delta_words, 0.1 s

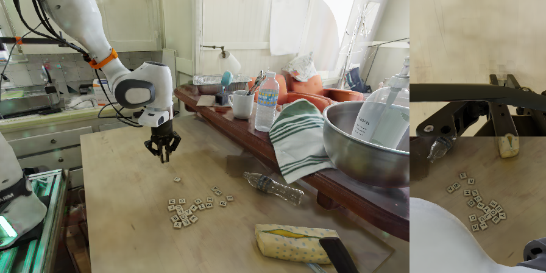R -146 433 664, 0 100 1, 89 0 45, 17. Camera 472, 1 45 89, 100 -1 0

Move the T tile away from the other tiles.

R left 4 down 17 away 3 tipnear 1 cw 1 close 17
